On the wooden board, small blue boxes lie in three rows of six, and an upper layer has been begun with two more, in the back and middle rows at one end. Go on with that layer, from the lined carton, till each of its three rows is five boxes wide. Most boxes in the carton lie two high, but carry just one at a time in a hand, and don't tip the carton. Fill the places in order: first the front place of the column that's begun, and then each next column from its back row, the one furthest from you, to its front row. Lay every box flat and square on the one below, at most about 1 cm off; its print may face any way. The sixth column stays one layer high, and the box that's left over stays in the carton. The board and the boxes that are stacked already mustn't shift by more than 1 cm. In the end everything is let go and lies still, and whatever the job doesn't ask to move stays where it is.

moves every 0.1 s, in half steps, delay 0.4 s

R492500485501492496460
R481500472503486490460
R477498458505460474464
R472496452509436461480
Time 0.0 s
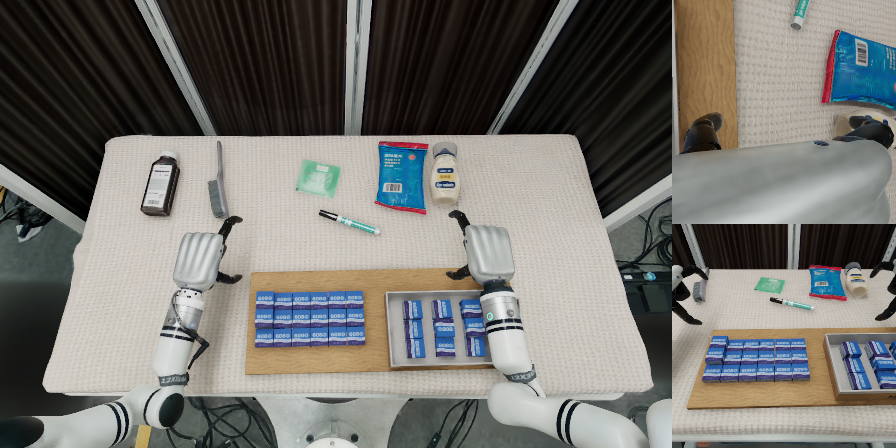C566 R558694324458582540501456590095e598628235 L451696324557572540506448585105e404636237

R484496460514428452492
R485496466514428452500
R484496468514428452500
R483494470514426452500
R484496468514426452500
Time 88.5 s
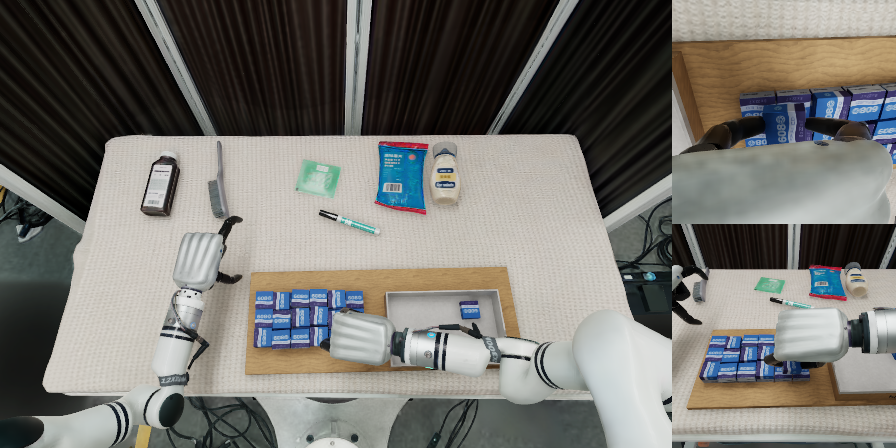C566 R505704280485598513401485499032e578610260 L451696324557572540506448585105e404636237

R498504499499498502518
R501502498500500500518
R501502498500500500509
hold
hold
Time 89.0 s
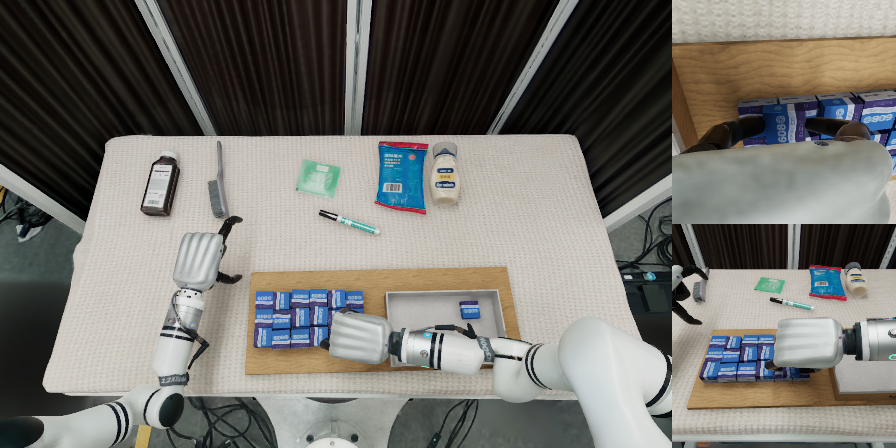C566 R505708281484598512401484499033e577614259 L451696324557572540506448585105e404636237

hold
R496498501500500508500
R491494504499500516500
R487496502500500515500
R481496501501500513500
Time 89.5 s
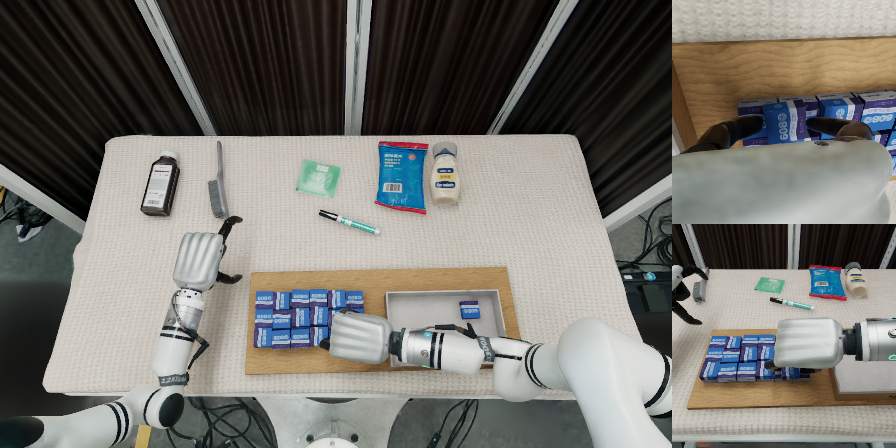C566 R505708281483598512401483499038e576616258 L451696324557572540506448585105e404636237

R482498499500500508500
R484498499
R494488500
R501480502
R532474513502502494500
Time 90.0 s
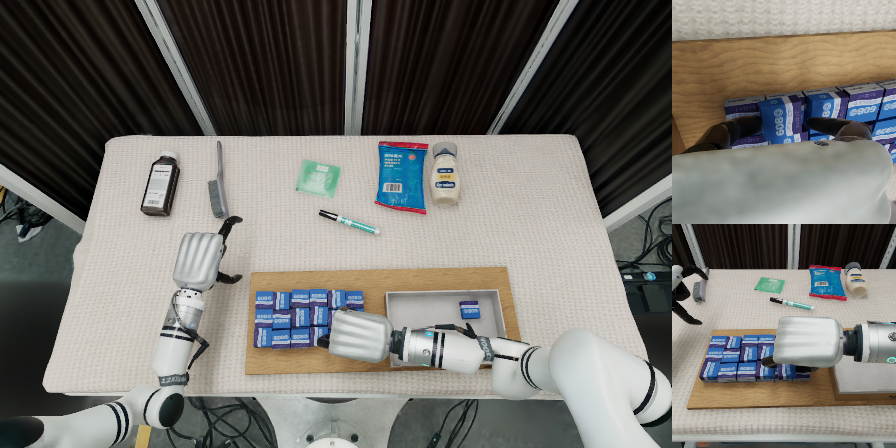C566 R502707281474596512404474499038e577620257 L451696324557572540506448585105e404636237

R556474522503506488500
R586468533508516471540
R602462535513526456540
R606456538513528456540
R607458535510526457529
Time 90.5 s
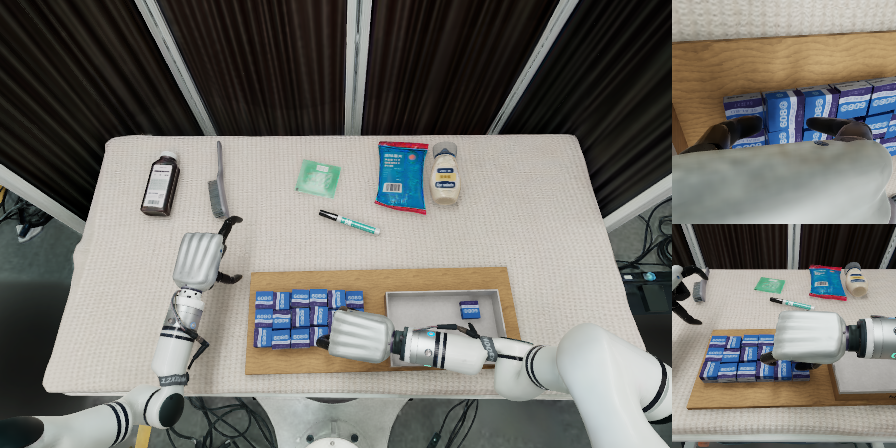C566 R506702282476596513403476500038e579612257 L451696324557572540506448585105e404636237

R582470527506518473517
R555478520501510490506
R528490512
R511496505
R501498502
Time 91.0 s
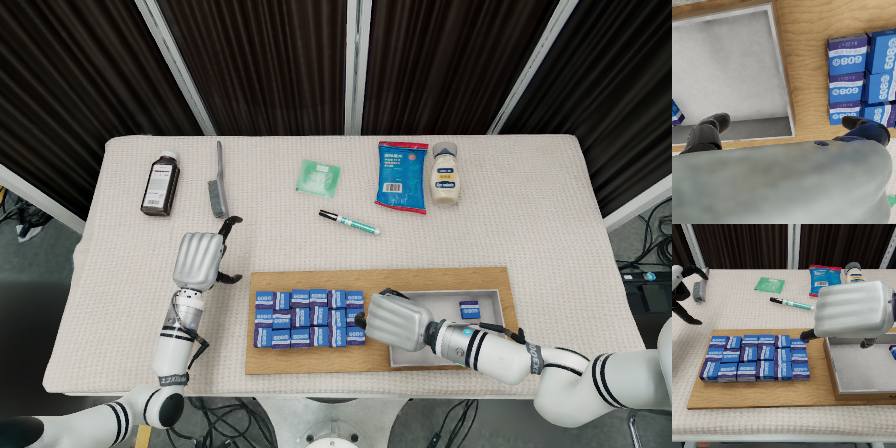C566 R530693290514596523402509519098e588591256 L451696324557572540506448585105e404636237

hold
hold
hold
hold
hold
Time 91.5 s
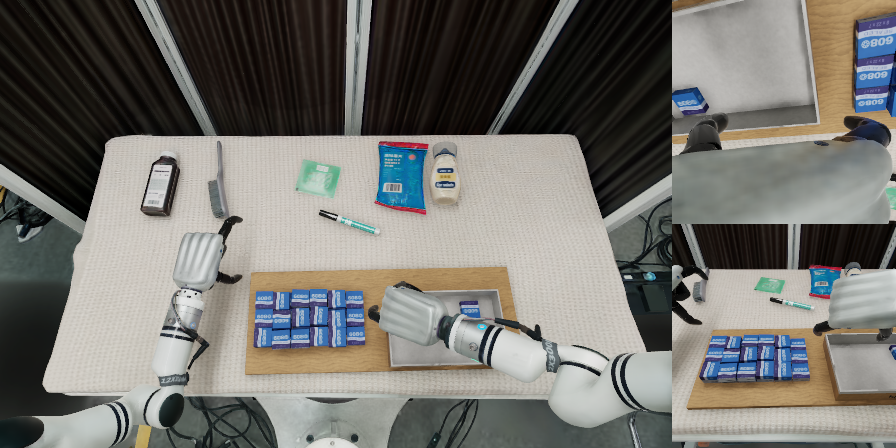C566 R533692290515596523402510519098e589587255 L451696324557572540506448585105e404636237

hold
hold
hold
hold
hold
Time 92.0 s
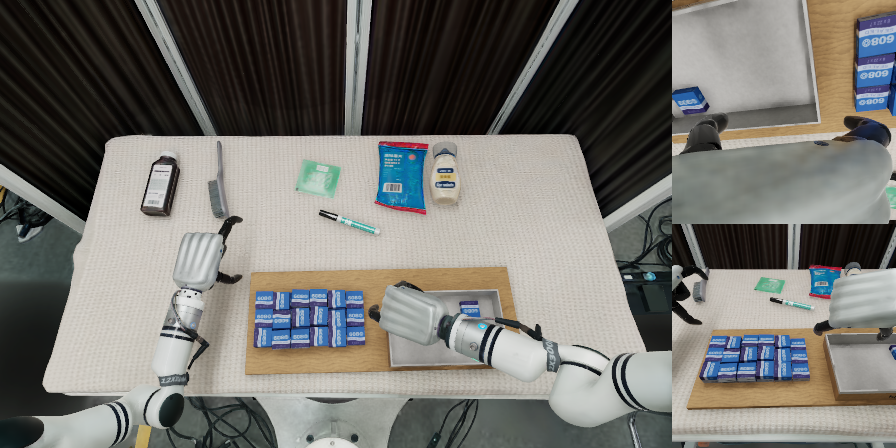C566 R533692291515596524402510519098e589587255 L451696324557572540506448585105e404636237

hold
hold
hold
hold
hold
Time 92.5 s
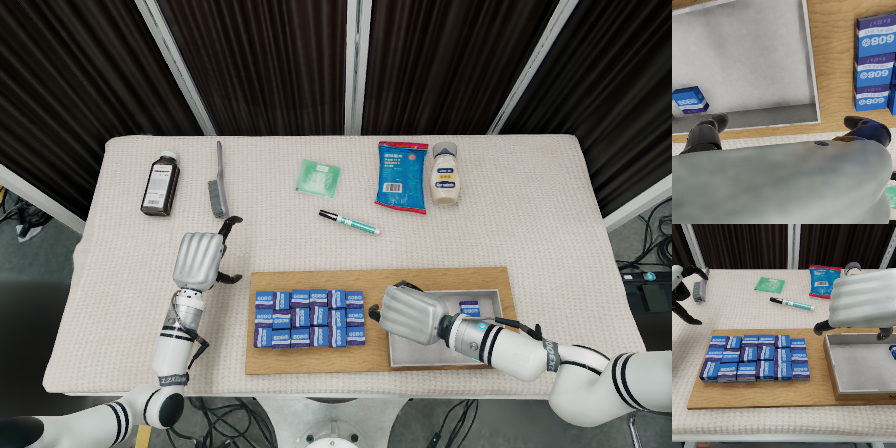C566 R533692291515596524402510519098e589587255 L451696324557572540506448585105e404636237

done
